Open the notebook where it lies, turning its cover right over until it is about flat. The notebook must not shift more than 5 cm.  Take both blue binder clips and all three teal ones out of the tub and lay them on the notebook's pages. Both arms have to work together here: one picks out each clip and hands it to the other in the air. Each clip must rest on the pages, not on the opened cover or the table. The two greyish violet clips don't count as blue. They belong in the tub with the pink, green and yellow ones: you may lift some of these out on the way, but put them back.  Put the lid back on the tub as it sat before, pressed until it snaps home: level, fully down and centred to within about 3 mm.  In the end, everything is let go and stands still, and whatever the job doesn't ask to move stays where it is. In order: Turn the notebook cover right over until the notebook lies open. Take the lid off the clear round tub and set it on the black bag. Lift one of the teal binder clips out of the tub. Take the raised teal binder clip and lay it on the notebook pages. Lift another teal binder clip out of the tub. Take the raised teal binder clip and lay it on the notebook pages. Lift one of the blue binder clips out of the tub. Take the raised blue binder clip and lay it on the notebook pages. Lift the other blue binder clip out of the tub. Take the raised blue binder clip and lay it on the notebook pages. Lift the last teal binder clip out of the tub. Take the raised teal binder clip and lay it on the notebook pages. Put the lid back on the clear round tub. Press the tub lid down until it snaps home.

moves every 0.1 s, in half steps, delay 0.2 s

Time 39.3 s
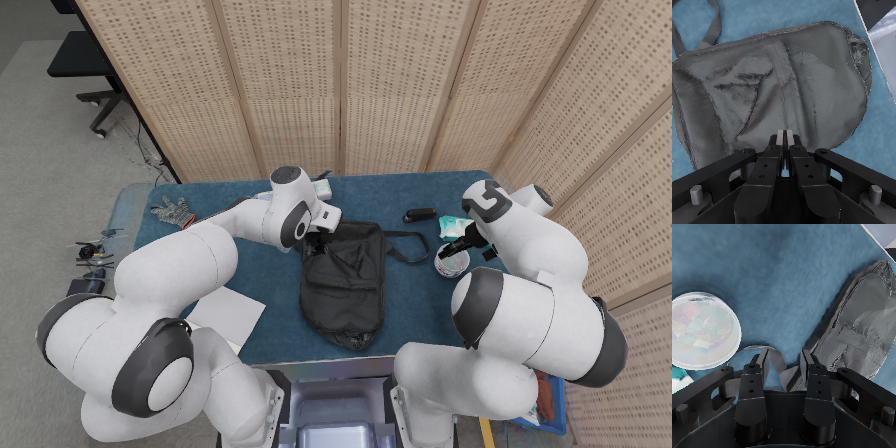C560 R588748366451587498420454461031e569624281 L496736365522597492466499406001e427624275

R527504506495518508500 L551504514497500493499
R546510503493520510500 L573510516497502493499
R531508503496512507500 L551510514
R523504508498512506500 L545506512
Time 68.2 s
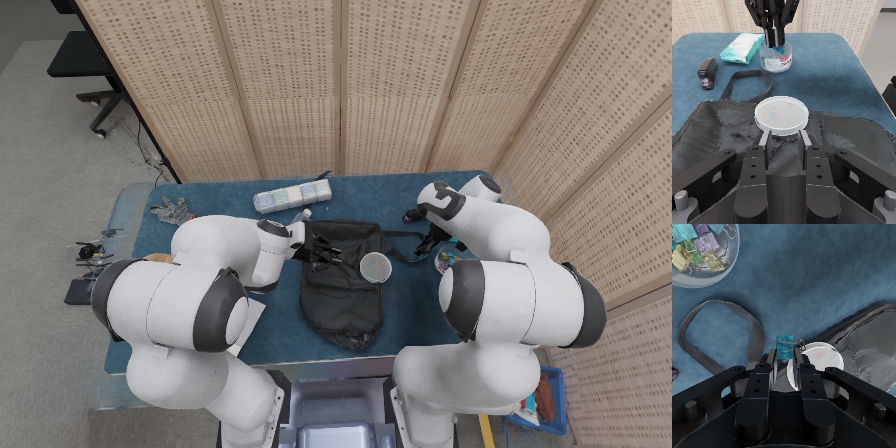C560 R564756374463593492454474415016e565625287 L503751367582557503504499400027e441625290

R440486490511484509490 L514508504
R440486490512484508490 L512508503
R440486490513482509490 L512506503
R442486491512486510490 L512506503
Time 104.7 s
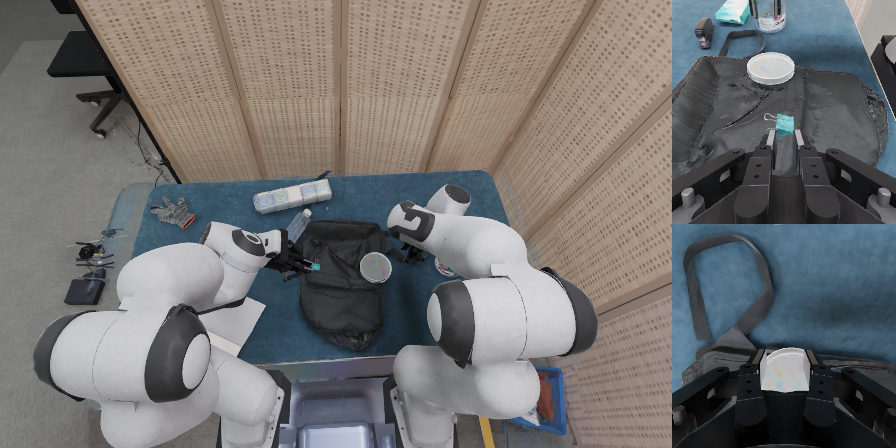C560 R558759373479598499504500400037e561624284 L479751358570571504505501400016e429624271

R542526506500500488500 L453500484500500507490
R538520508501500487500 L458504484500500507490
R548522507499500483500 L446508484498502511490
R567536510500500478500 L423508479499500513490
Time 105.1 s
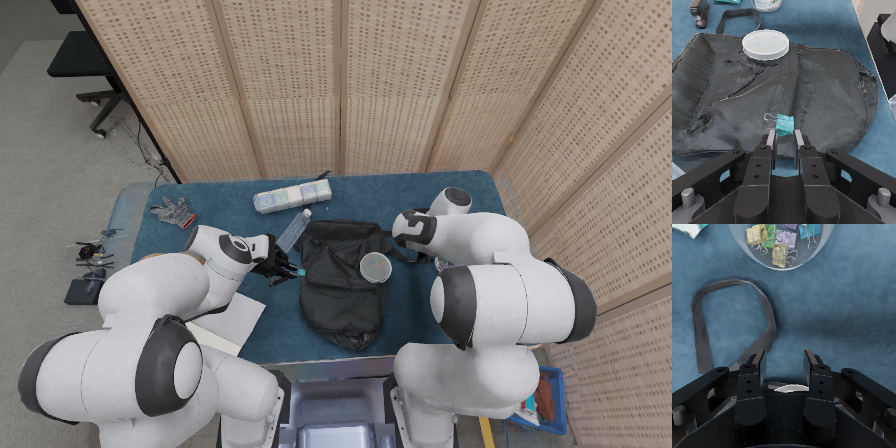C560 R568765375490600499505500400037e563625290 L468753354566575503505501400016e427624265

R543526507500500488500 L453502484500500507490
R511506505 L459504483500500507490
R494494498 L445510481498500511490
R497496498 L423508479499500513490e517502478
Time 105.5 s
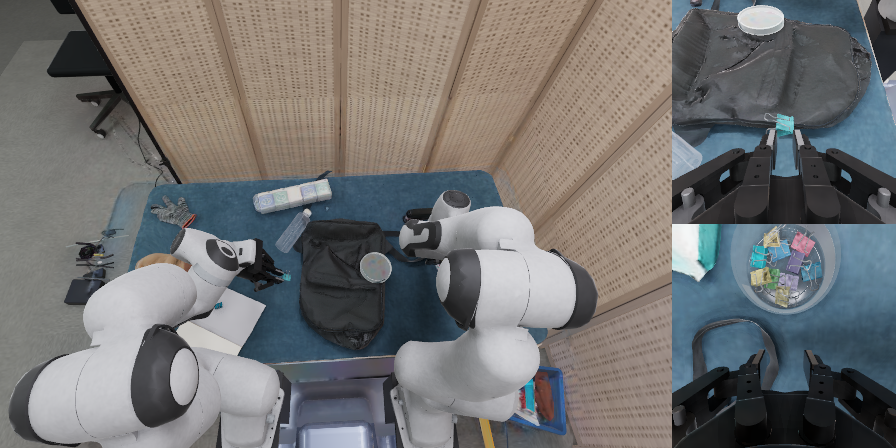C560 R577770376500600500504500400037e566627294 L457755351561580503504501400016e427625261

L453502484500500507490
L459504486499502509490
L447508482500502512490
L424510477499500513490
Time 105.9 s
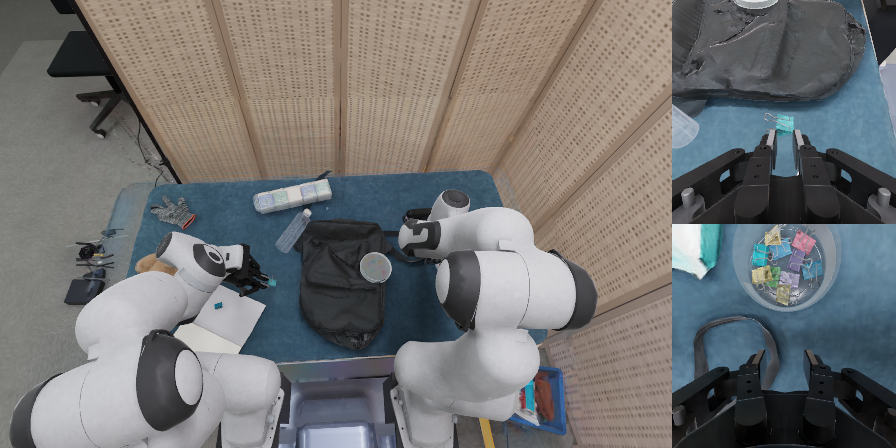C560 R577770376500600500504500400037e566626294 L445756347555583503504500400016e429625258

L452504483500500507490
L458504484498500506490
L446506484498500511490
L423510476499500513490
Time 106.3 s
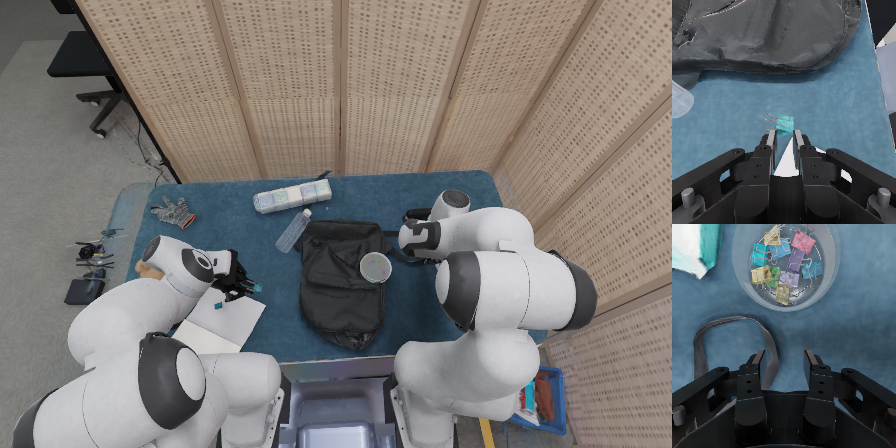C560 R577770376500600500504500400037e566626294 L435757344550587502504500400016e431625256

L450506485499500509490
L457510486499500509490
L446516484500502512490
L426522478499500513490
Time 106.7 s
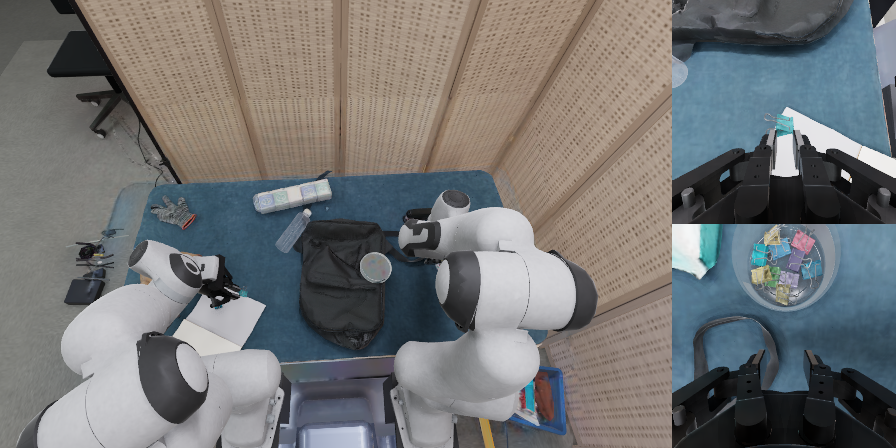C560 R577770376500600500504500400037e566626294 L423759340544590502504500400016e432625256

L454514487499500509490
L467528493500500507490
L465546492500500507490
L455560485497500508490
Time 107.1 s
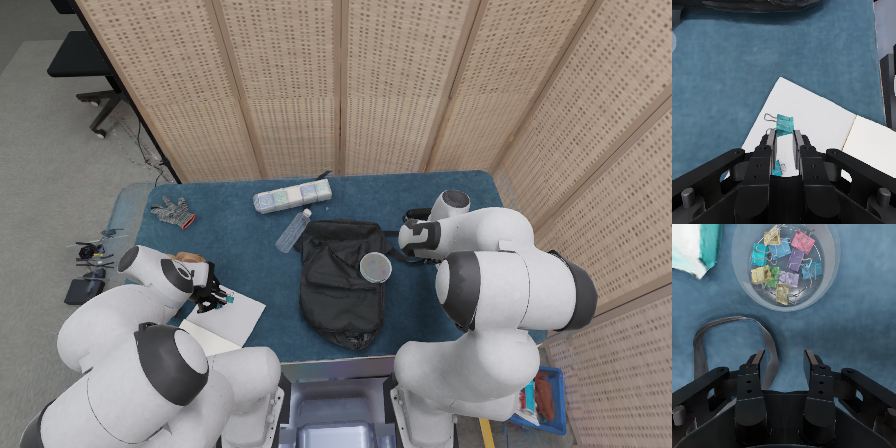C560 R577770376500600500504500400037e566626294 L413763337537593502505501400016e431625261

L471536493
L488528504
L495530504
L493540500
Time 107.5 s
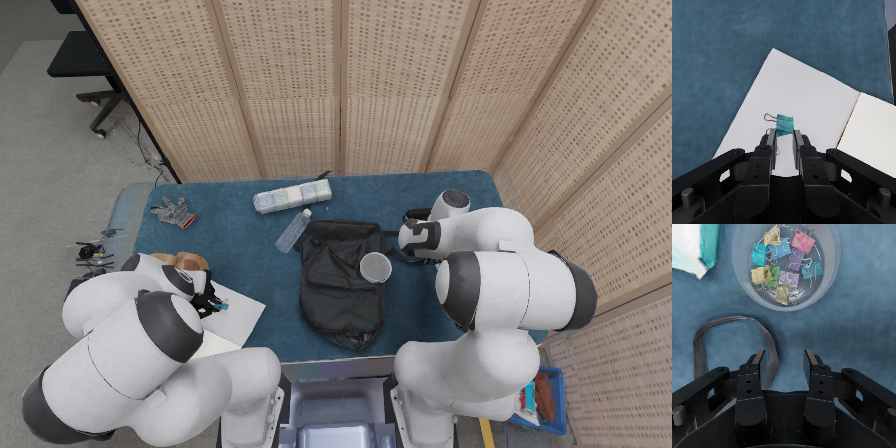C560 R577770376500600500504500400037e566626294 L407772335535594501505500400016e428624272

L495530504
L495518504
L496516502
L494516501
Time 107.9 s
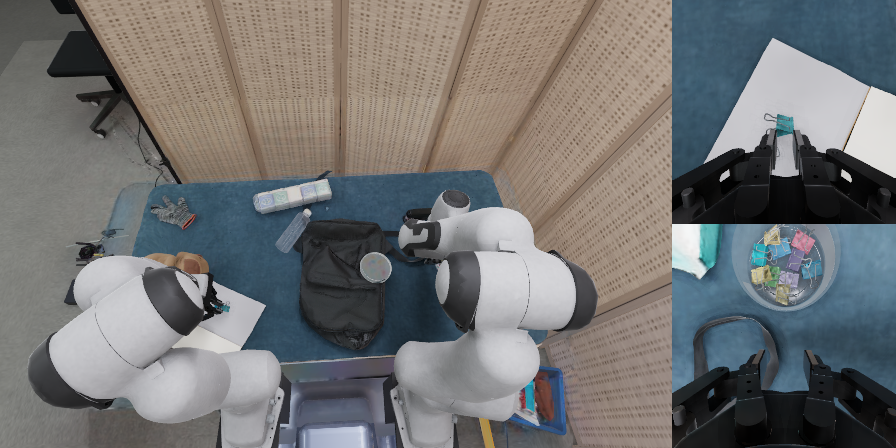C560 R577770376500600500504500400037e566626294 L407778335535594501504499400016e426624280

L496516502
L496516502
L496516502
L496510502
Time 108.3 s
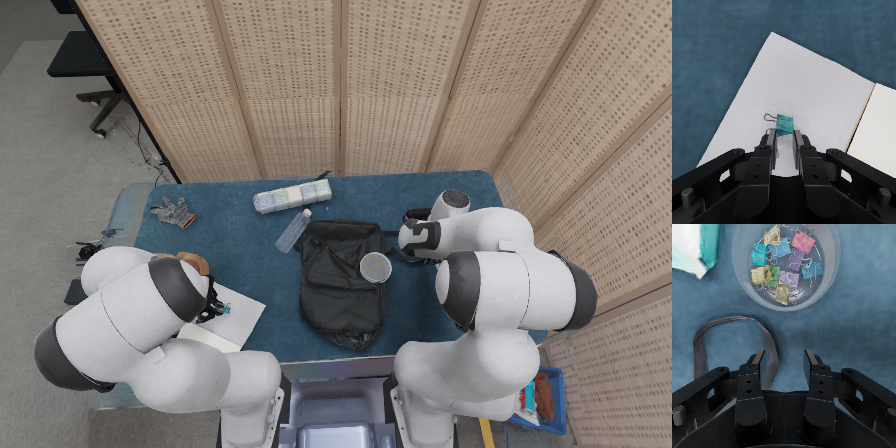C560 R577770376500600500504500400037e566626294 L406781335535594501505499400016e426625285

L496504502
L498498503
hold
hold
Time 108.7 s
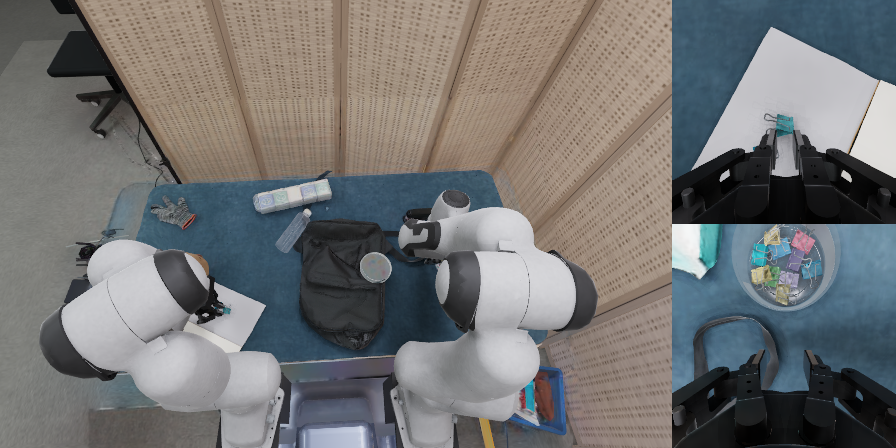C560 R577770376500600500504500400037e566626294 L406782335534594501504499400016e426626288

hold
R531500501504490491488 L497500501502500501518
R560500503509482482488 L498500499500500500518
R558500502508488484491 L500500500500500500518
R554502502508486484500 L500500500500500500510
R558500509510480480500
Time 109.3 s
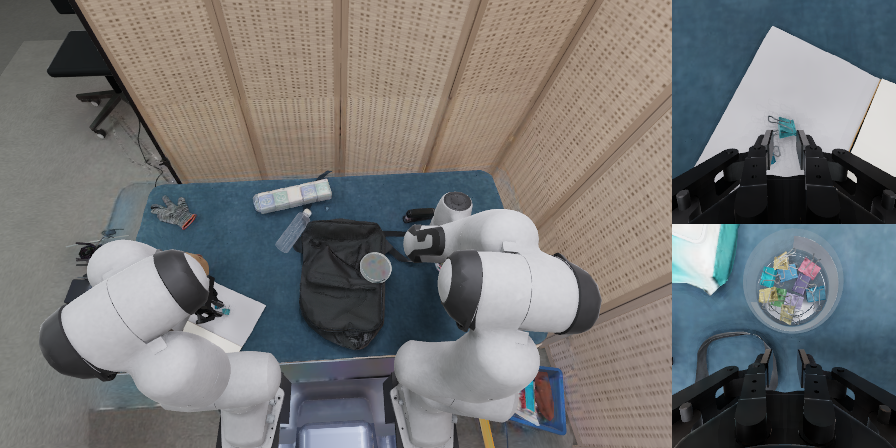C560 R586769376508600504513503401025e567626293 L406782335534594501504500400032e426626288

R554502504508488484500
R555510500507486485500 L500488500
R556508510510480480500 L500478500
R549508508510488485500 L501480498
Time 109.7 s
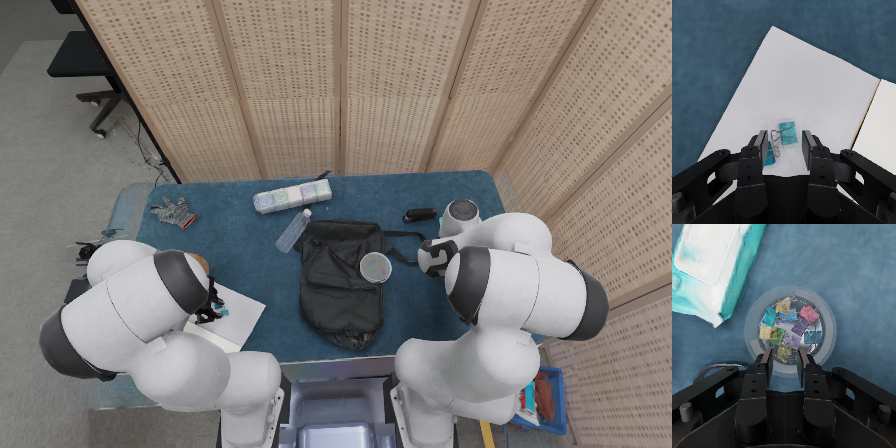C560 R596769377519598511526506404025e570627294 L406782335534594501504500400034e426625286

R534534506504496493500 L500472496
R516546515 L500466496
R519552515501498498500 L500456500
R520540510 L502466497
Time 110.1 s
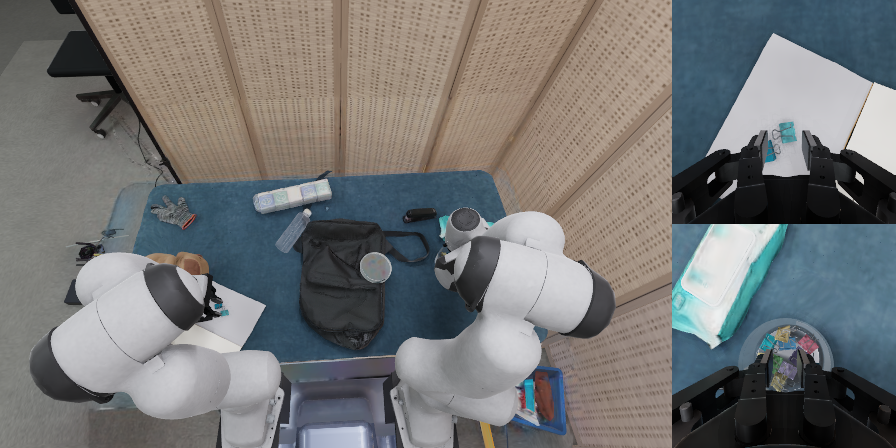C560 R604774378525595516531508405025e575629298 L406776335534594501504500400034e427624278

R511520509 L502484497
R501508506 L503484499
R501504503 L501482498
L501480498
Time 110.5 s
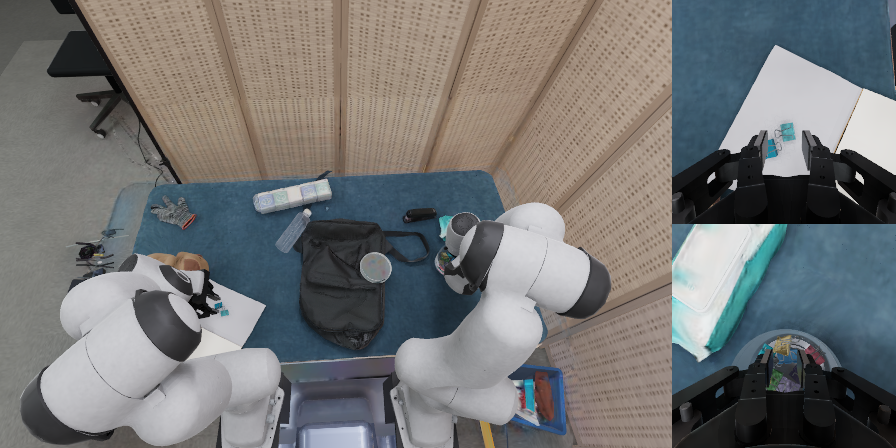C560 R606780380525595517532508406025e578632305 L406771335534594502505500400034e428624268

L499484497
L499486497
L501486498
L501484498
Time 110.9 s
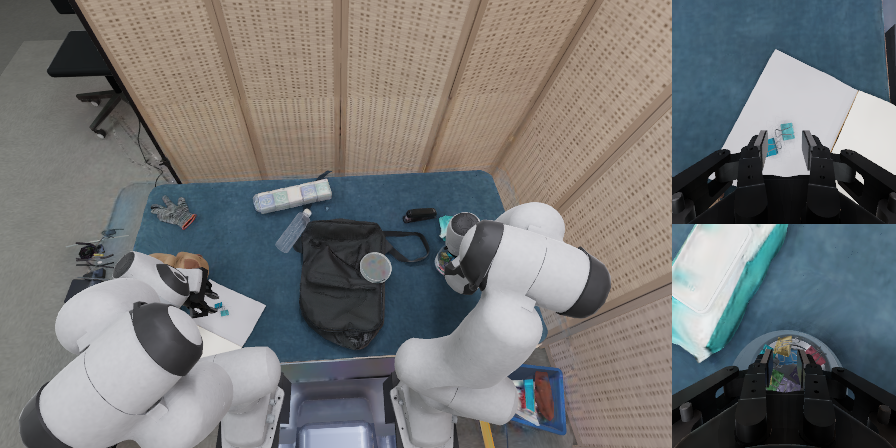C560 R606780380525595517532508406025e579632306 L406767335534594502505500400034e430624264

L501490498
L501496498
hold
hold
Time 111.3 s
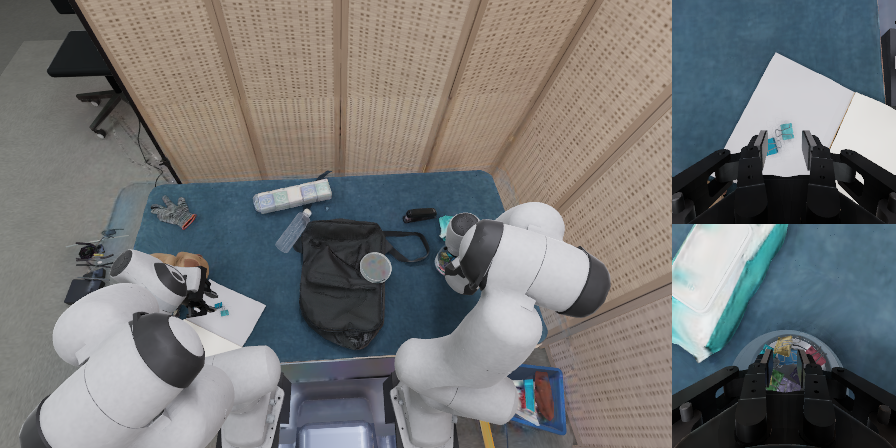C560 R606780380525595517532508406025e579632306 L406765335534594502505500400034e431625261

hold
R501502503
R500504504
R501508506
R502510504
R503510502
R502508501
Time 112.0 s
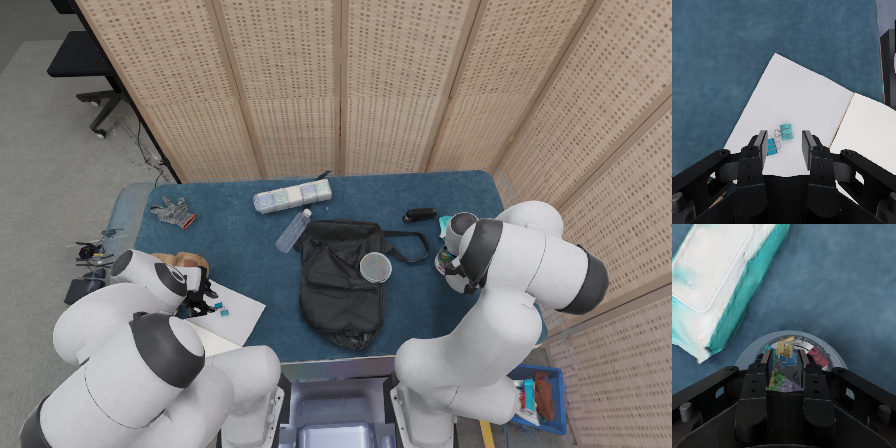C560 R607781381525595517532508406025e579633307 L406765335534594501505500400034e431625261

R502506501
R502508501
R503508502
R503508502
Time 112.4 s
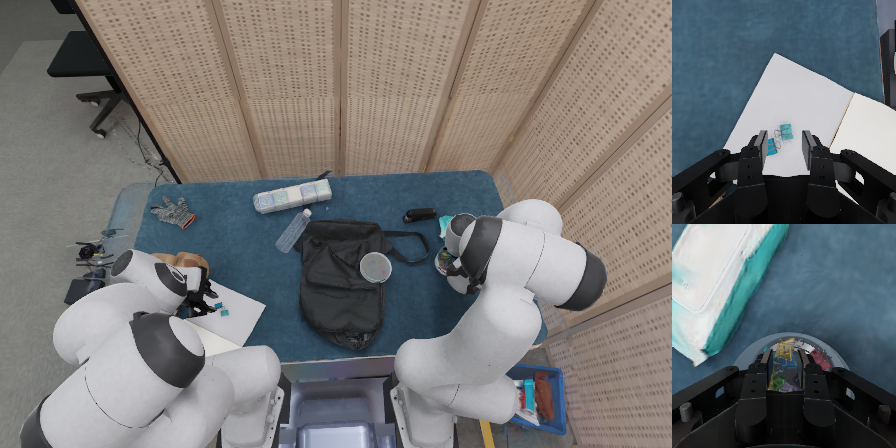C560 R607783381525595517532508406025e580634309 L406765335534594501505500400034e431625261

R502504501
hold
hold
hold
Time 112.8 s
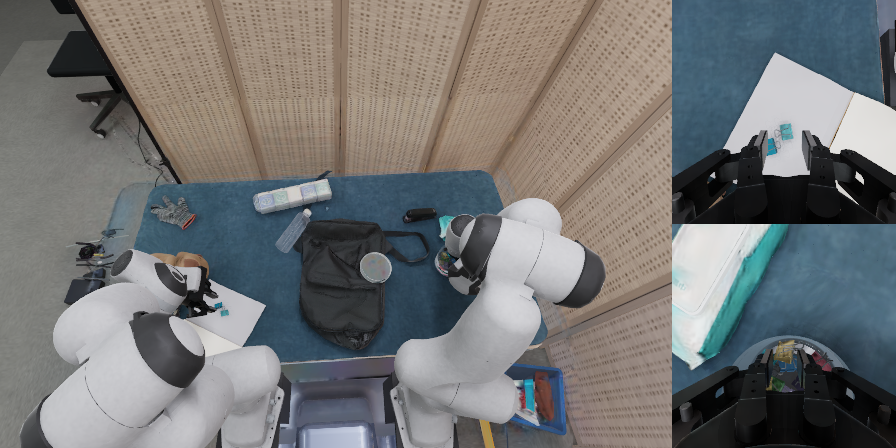C560 R607784381525595517532508406025e580635310 L406765335534594501505500400034e431625261

hold
R500500500500498500486
R502502501500498500486
R502502501500500500490
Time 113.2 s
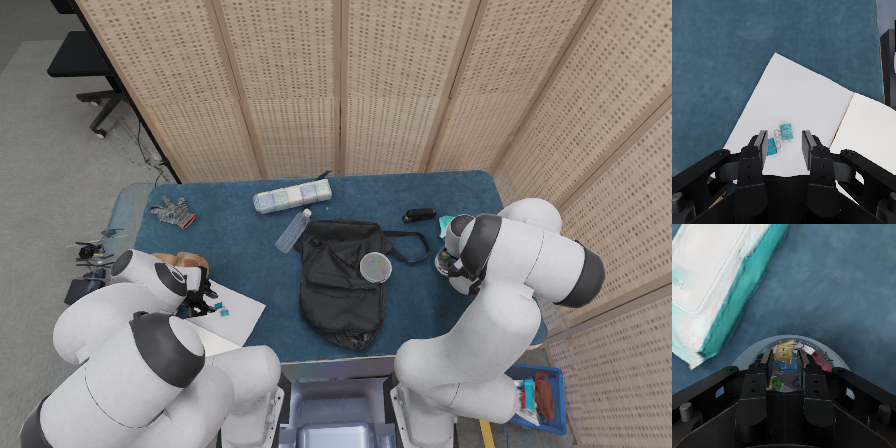C560 R607784381525595517533508406021e580635310 L406765335534594501505500400034e431625261

R502502501500500500494
R500500500500500500494
R500500500500500500494
hold
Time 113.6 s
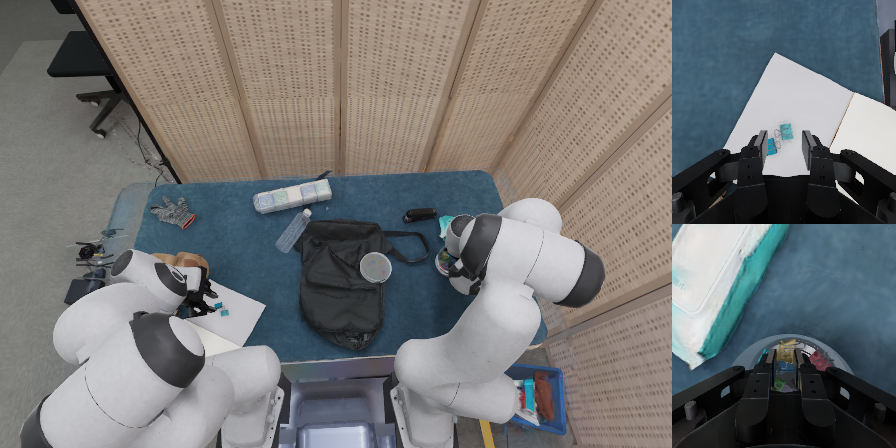C560 R608784381525595517533508406017e580634309 L406765335534594501505500400034e431625261

hold
R493478496
R487454491
R485452490500488500490
R489472488498474499490
R494498494499468502490
R497500498499466502490
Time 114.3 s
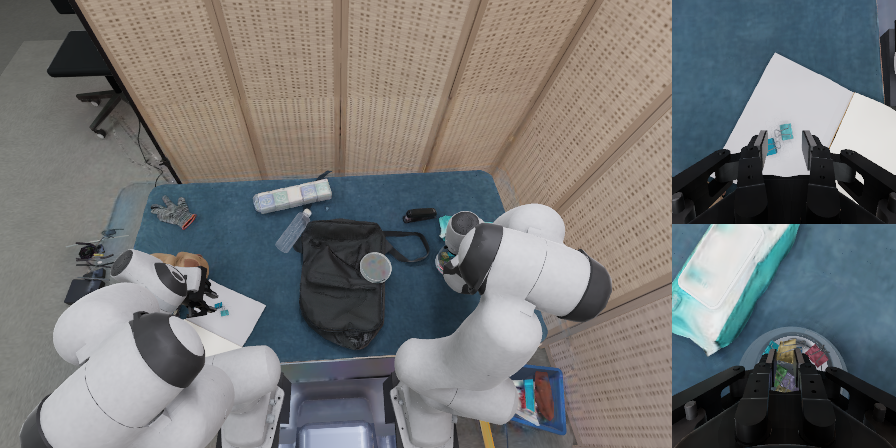C560 R605777380524595519542508409017e578631303 L406765335534594501505500400034e431625261

R496500500502464501490
R494500498502464501490
R495500497502464501490
R497500498500466500490
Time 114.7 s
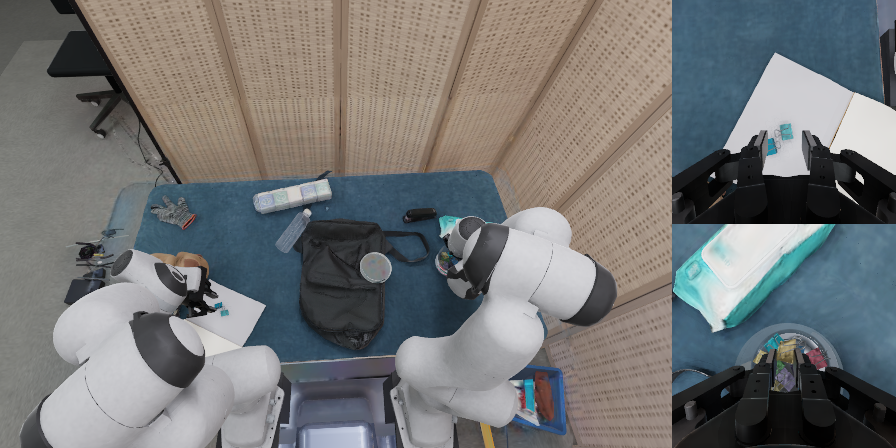C560 R604777380517595525564509424017e580631302 L406765335534594501505500400034e431625261

R494500498499466502490
R494502498499464502490
R497500498499464502490
R495500497500466500490
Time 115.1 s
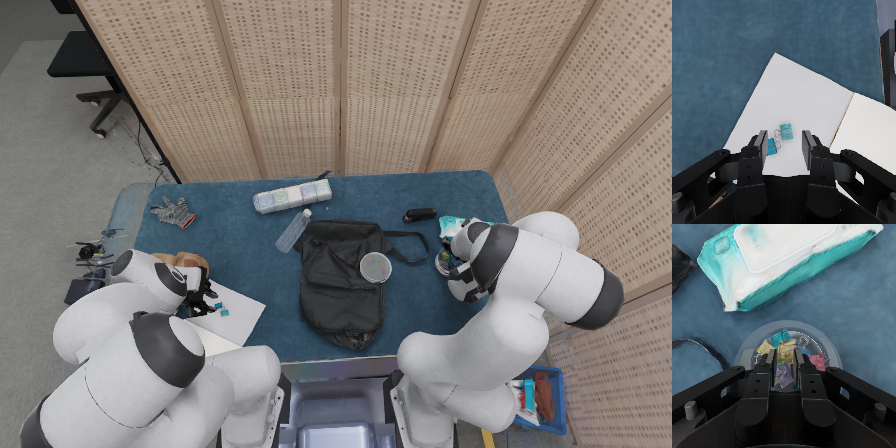C560 R603777380510595529582508444017e584632301 L406765335534594501505500400034e431625261

R494500498500464500490
R492500497499464502490
R497500498501466503490
R497500498499466502490
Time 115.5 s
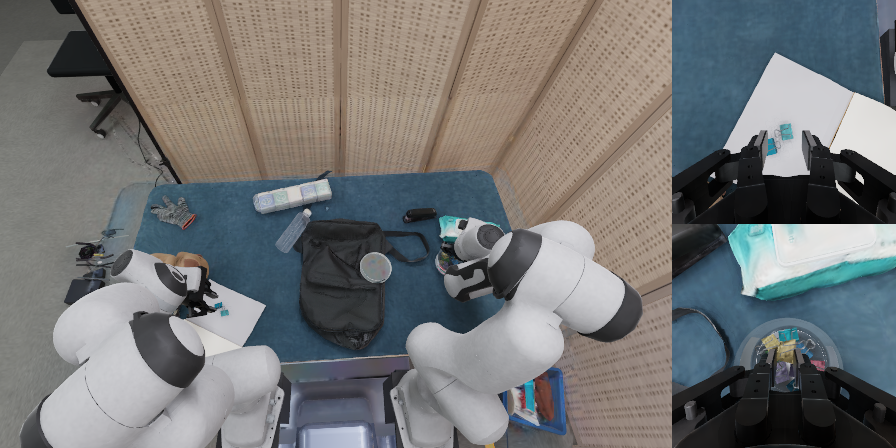C560 R602777380502595531594508468017e591633297 L406765335534594501505500400034e431625261

R491502499499464502490
R494498501499464502490
R498498499500464500490
R496500495500464500490
